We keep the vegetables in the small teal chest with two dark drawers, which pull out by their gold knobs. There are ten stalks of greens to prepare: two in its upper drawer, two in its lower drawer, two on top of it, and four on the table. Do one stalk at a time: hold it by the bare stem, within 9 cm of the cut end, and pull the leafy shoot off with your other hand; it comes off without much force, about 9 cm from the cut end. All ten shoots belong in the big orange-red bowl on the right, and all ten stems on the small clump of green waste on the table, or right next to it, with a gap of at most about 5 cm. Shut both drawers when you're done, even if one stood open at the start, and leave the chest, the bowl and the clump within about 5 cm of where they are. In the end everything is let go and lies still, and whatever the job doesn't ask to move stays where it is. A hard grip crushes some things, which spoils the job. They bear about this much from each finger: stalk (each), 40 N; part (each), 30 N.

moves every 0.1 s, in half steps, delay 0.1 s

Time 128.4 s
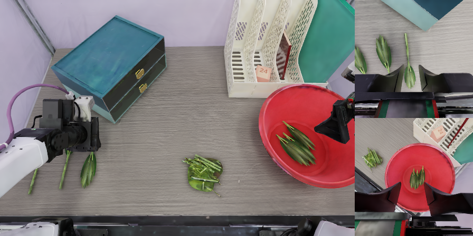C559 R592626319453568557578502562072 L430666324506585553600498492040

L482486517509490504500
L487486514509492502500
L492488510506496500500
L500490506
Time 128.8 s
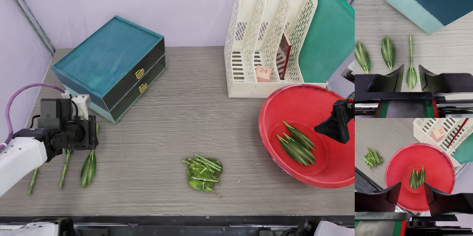C559 R592626319453568557578502562072 L428665326502583555600500497040

L501492504
L502496501
hold
hold
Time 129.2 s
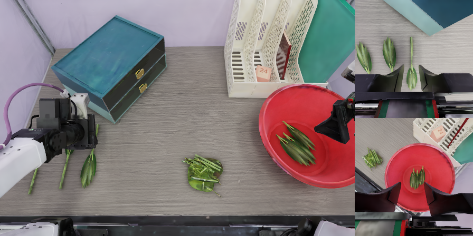C559 R592626319453568557578502562072 L427664326501583556600500497040

L501510510
L500522516500500500500
L499534521
L501544520498498500500
L500546516
L499544511
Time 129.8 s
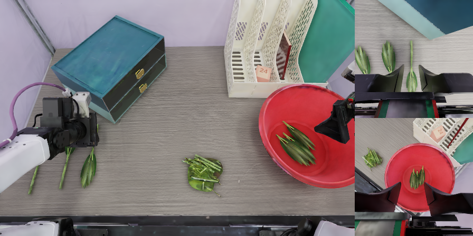C559 R592626319453568557578502562072 L428667329501582557600500498040

L499536504
L500534500
L500534498
L499536496
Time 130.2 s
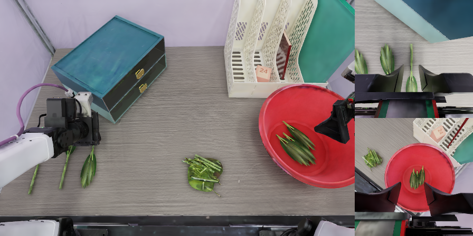C559 R592626319453568557578502562072 L428670332501581558600500498040

L499540494494500500500
L500538494494500500500
L500534492494500500500
L499530490494500500500
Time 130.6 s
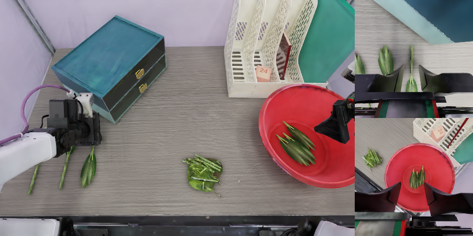C559 R592626319453568557578502562072 L427673333501581559600500498040

L499524488494500500500
L501524487494500500500
L500524485492500500500
L500524485492500500500
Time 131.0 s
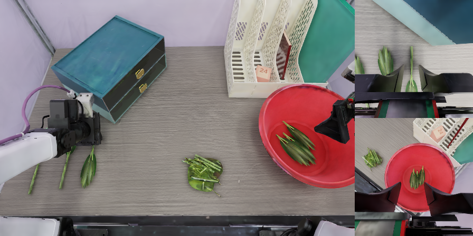C559 R592626319453568557578502562072 L427673333501581559600500499040

L500522485492500500500
L501514489
L500508494
L500508492
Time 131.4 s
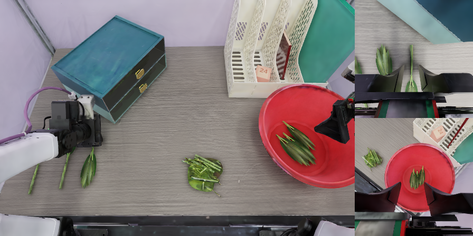C559 R592626319453568557578502562072 L427675332501582558600500499040

L500508492
L500508492
L500508492
L500508492
L500508492
L500508492
L500508492
L500508492
L500506492496500501492
L500504492496500501492
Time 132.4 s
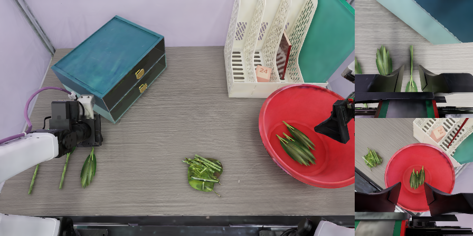C559 R592626319453568557578502562072 L427675333501581558600500499038

L499504490496500501484
L501504489496500501484
L501504489494500501484
L499504490494500501486
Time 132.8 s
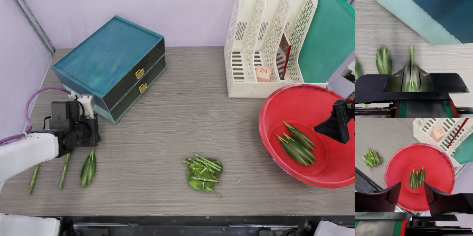C559 R592626319453568557578502562072 L427675333501581558600500499020

L499504488494500501489
L497504488494500501494
L497504488
L497504488
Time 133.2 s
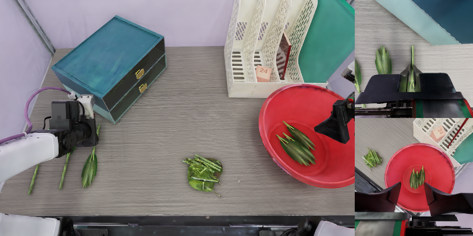C559 R592626319453568557578502562072 L428675333502581558600499499006

L498504490
L498490490497500503506
L496478493
R476494494504498501500 L496448493503494497500
R451490486510496499500 L498418499511486493500
R451486486510496499500 L501418510515488492500
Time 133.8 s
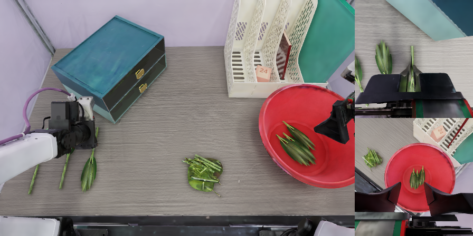C559 R591627319453568557578502563072 L427675329500584554600500500006

R438472483516496500500 L510394531526482489500
R436466485519498501500 L517378543533478485500
R423474480519498503500 L521362544537474482500
R437476487516500504500 L522372546537478484500
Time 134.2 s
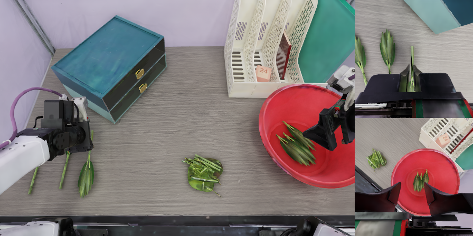C559 R582625315451564559575497566072 L427667324498585552600497509006

R439472488517500504500 L535380534535478485500
R440472490517502504500 L546390519531476484500
R426476486518500506500 L558386510529472482500
R444476489516502504500 L546392519531476484500
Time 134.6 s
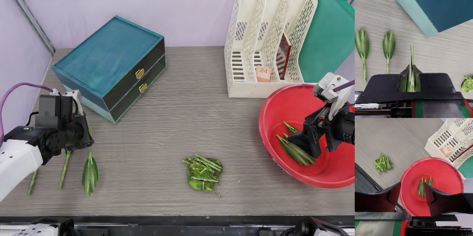C559 R568622311447558561571491570072 L433656321496583556598493519006

R447470495517504504500 L550398518531472484500
R446472497516506504500 L558410510529468482500
R432474492517504504500 L576410499528468481500
R449474494516506504500 L563414511530470480500
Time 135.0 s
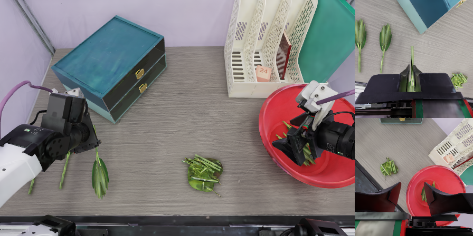C559 R557621307443554562567487573072 L441649317492582557596490527006

R454468499520510505500 L563414519531466478500
R451468502520512507500 L570416524531464478500
R435470498522510507500 L587412526531462476500
R451470502518512508500 L578422530529468476500
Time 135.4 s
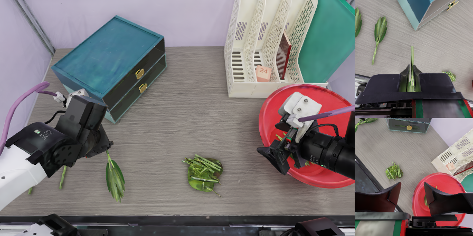C559 R548618303441549564564482574072 L449644315489580559593487535006

R455462509521516509500 L573428535527464477500
R452458512523518509500 L574432539525462475500
R433456503527514510500 L591426543525464475500
R425454498528512512500 L600426547524466473500
